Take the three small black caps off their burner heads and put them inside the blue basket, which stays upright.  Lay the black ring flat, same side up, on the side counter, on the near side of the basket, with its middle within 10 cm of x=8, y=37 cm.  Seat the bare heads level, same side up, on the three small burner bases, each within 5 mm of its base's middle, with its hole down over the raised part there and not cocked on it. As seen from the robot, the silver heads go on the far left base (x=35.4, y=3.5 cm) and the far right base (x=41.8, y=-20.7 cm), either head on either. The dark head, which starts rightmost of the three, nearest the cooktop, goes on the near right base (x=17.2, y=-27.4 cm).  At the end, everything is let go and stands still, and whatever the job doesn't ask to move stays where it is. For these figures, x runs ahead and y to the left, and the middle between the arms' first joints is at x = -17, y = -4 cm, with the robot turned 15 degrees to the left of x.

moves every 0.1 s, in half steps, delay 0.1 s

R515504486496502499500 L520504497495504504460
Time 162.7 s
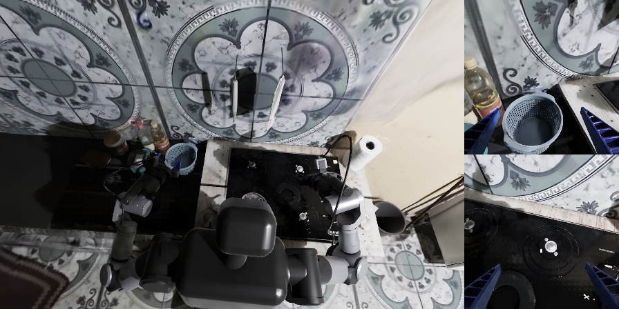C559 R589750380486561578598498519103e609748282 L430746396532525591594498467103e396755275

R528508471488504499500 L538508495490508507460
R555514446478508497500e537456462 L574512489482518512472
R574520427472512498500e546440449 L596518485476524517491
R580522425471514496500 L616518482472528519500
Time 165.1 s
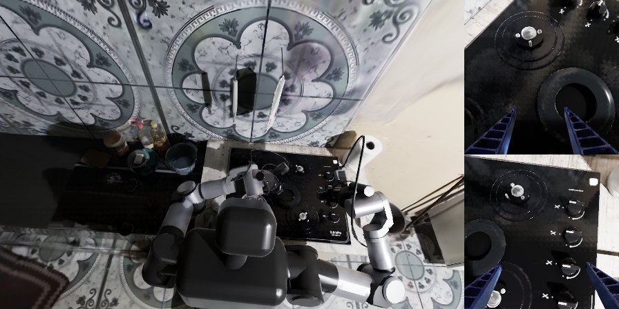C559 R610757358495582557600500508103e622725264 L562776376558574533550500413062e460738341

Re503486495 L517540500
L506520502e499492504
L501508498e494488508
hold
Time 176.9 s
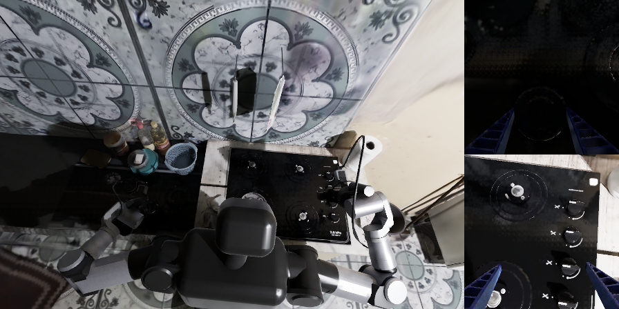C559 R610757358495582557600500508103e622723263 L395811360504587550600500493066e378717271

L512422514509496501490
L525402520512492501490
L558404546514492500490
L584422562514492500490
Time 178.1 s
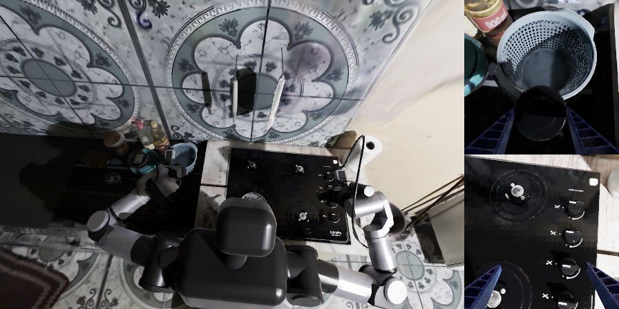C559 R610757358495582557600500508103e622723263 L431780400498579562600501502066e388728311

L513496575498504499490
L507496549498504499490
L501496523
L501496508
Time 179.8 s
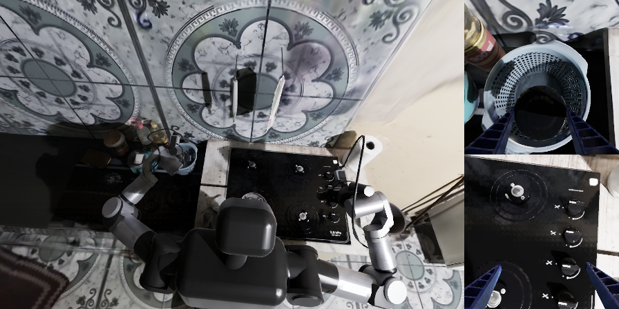C559 R610757358495582557600500508103e622723263 L434780415501582557600500498066e398729325

L492548543457498502490
L492560539466496500490
L491572530477494501490
L494582513487496501490
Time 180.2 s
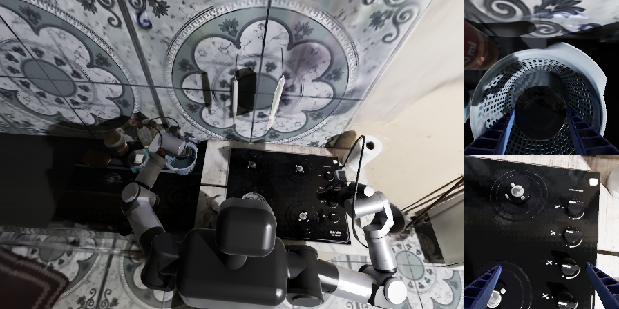C559 R610757358495582557600500508103e622723263 L433791423501593536600500498066e413727338

L497580500
L496564495499500502514
L499546494497500500506
L500520497
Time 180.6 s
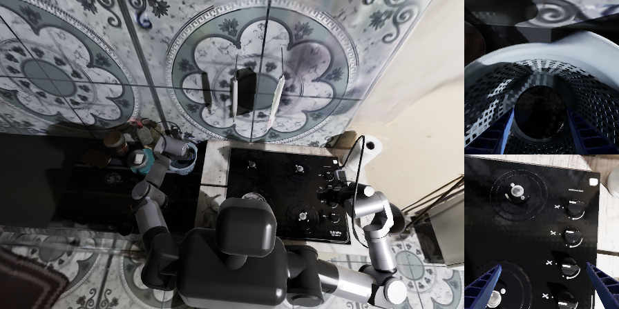C559 R610757358495582557600500508103e622723263 L432804424500594533600500499071e420731340

L501508496
L502502497
hold
L500504497
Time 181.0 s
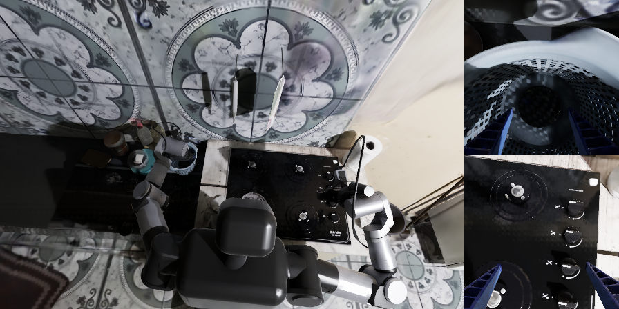C559 R610757358495582557600500508103e622723263 L433806424501594533600500500072e421731340

L500504497
L500504497
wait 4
L501482496
L500462490
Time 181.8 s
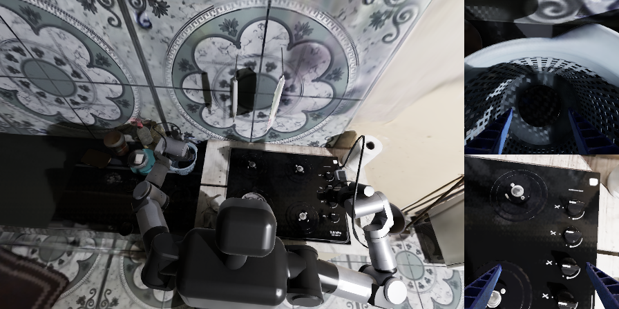C559 R610757358495582557600500508103e622723263 L433806423500595532600500500072e420731340

L497426483
L500404473
L500408476522502501500
L503444482527502500500
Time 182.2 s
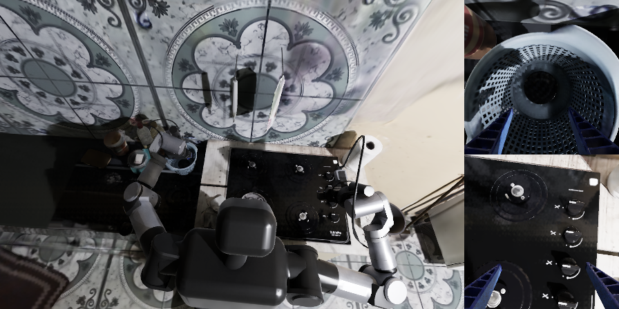C559 R610757358495582557600500508103e622723263 L432791419500594534600500501072e411728336

L503446465539504501500
L485444442539502501514
L470456415529506501514
L453488400512506501508
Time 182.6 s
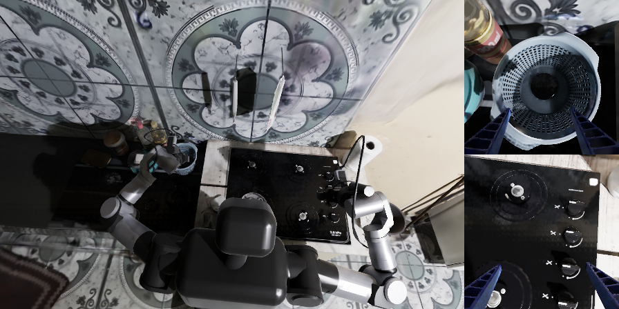C559 R610757358495582557600500508103e622723263 L429780410500583556600500500081e393727320

L438508394
L432516393497502500500e445448385
L432518393494502501500e460444383
L429516393
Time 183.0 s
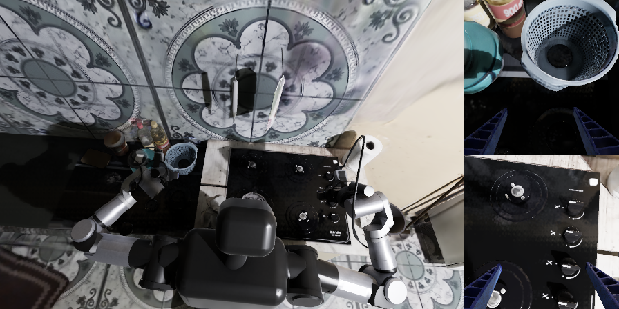C559 R610757358495582557600500508103e622723263 L417781388502582558600500497085e380718296

L429516393496502502500
L427518389494502501500
L427516392
L428514395497500500500
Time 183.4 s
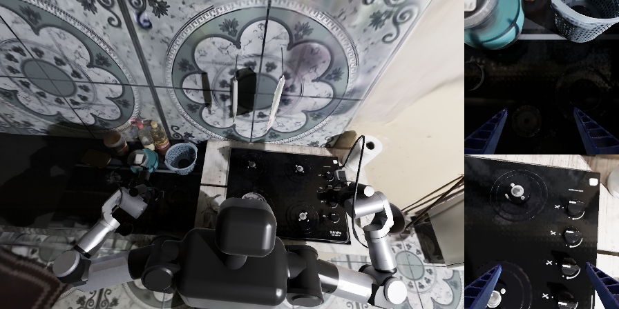C559 R610757358495582557600500508103e622723263 L403785366502584555600501495085e378714270

L429516396496502499500
L425516398
L422516396497498500500
L422518396
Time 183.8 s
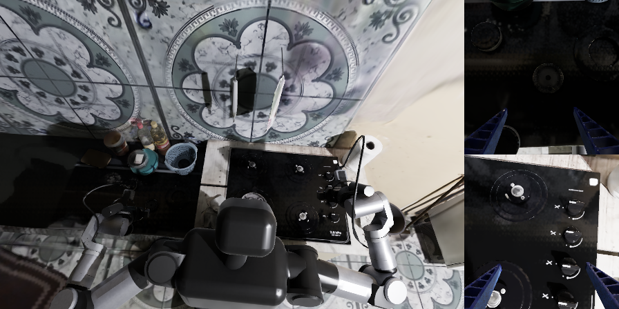C559 R610757358495582557600500508103e622723263 L389789344504585553600500492085e387714246

L423518398496498502500
L431528414
L439536430497498500500e527520472
L465536463
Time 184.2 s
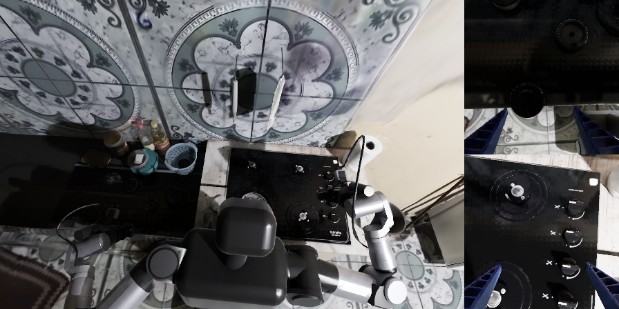C559 R610757358495582557600500508103e622723263 L375794324504586551600501491085e395712233

L483530493
L497516505
L498504503
L498498503
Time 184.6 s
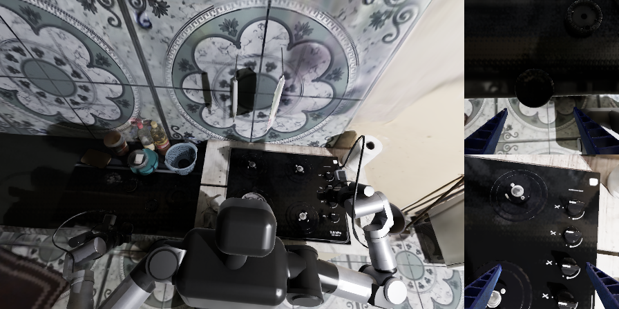C559 R610757358495582557600500508103e622723263 L371799321504587550600500492085e397716233

L498498503
L499498504
L499498504
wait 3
L493516510
L488534521
L491548526
L496552527
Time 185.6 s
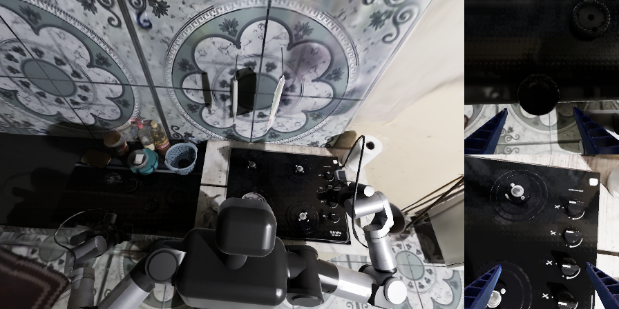C559 R610757358495582557600500508103e622723263 L370803325503586550600501492085e395719236

L499546522
L502538518
L501520508498500499465
L502506501498500499465
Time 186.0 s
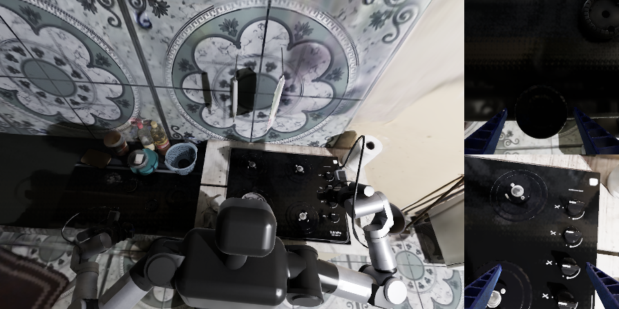C559 R610757358495582557600500508103e622723263 L369811329504586550600500492079e392724240

L501502498498500499478
L501502498500500500484
L501502498500500500484
L501502498500500500484
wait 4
L501482498
L501462498
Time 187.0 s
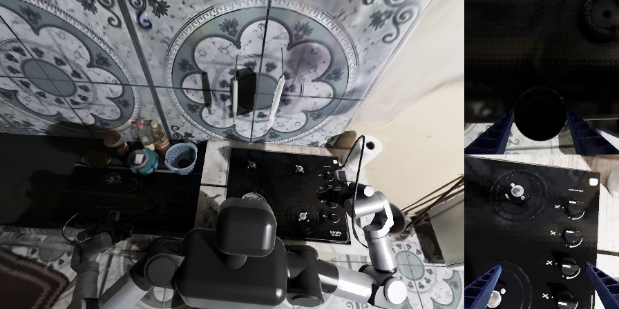C559 R610757358495582557600500508103e622723263 L369812329504587550600500492066e392723241

L506426512
L517404524504498501490
L548416554
L573440574503500502490
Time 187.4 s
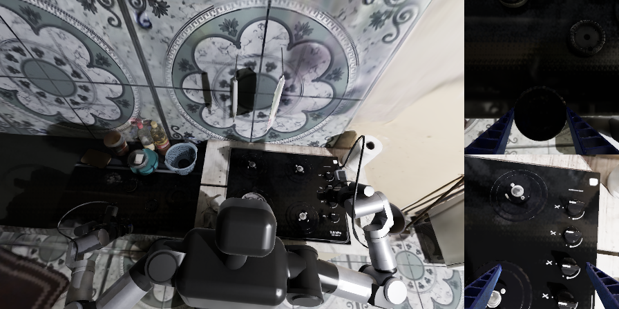C559 R610757358495582557600500508103e622723263 L373798332503586551600499494066e391717240

L592456588504504501490
L594466592504504501490
L597472591504504501490
L597472591506504499490e464518592
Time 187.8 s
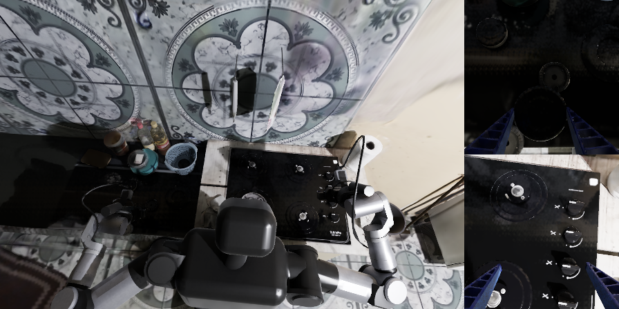C559 R610757358495582557600500508103e622723263 L390789349502585553600500495066e384715251

L598472589e468514607
L597472591504502501490
L591472596506502502490
L588476597
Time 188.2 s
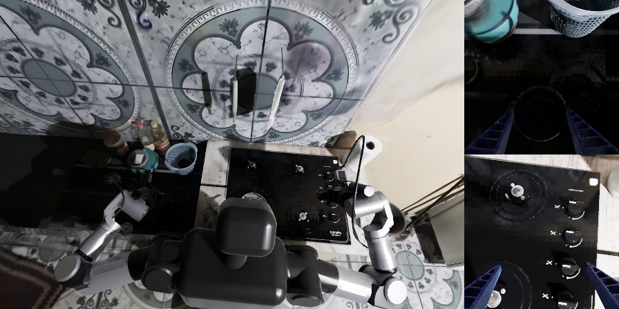C559 R610757358495582557600500508103e622723263 L410785368503584555600499495066e378717274

L575478605504502501490
L565478612
L555480620506498502490
L553482626507494500490
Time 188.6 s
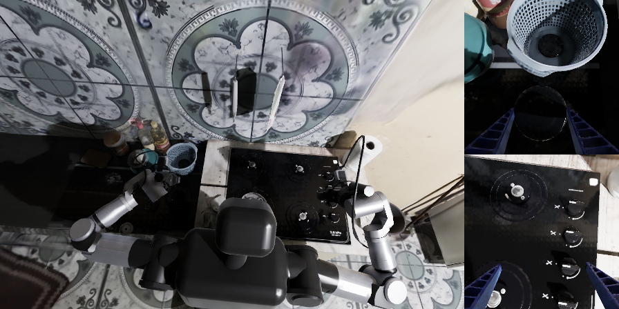C559 R610757358495582557600500508103e622723263 L425781389503583556600500495066e381718301

L538488613506494499490
L526492602506496499490
L509496570503496500490
L503496544503496500490
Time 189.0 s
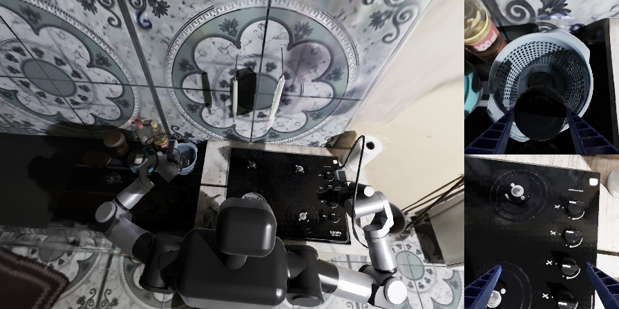C559 R610757358495582557600500508103e622723263 L432780410501580559600500497066e392728319

L498496523
L501498508
L499496502
L499496502
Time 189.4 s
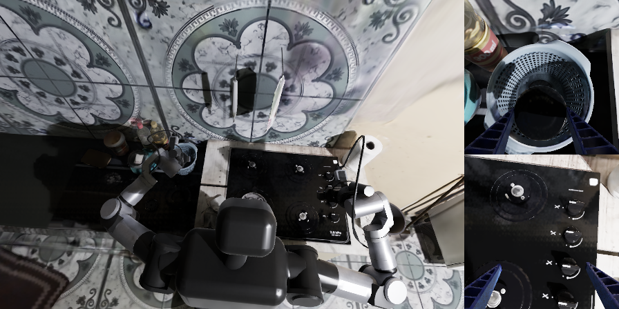C559 R610757358495582557600500508103e622723263 L433780414500580560600500499066e395729322

L499496502
L498496503
L498496503
L499496502
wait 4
L500508510490500500490
L500516517483500500490
L501532530468498500490
L498546538456498500490
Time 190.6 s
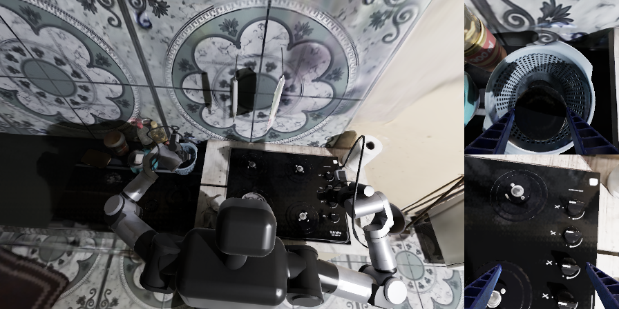C559 R610757358495582557600500508103e622723263 L433782417501585552600500498066e400728327

L498558538464498499490
L496568529473496500490
L496580512484498501490
L498580503
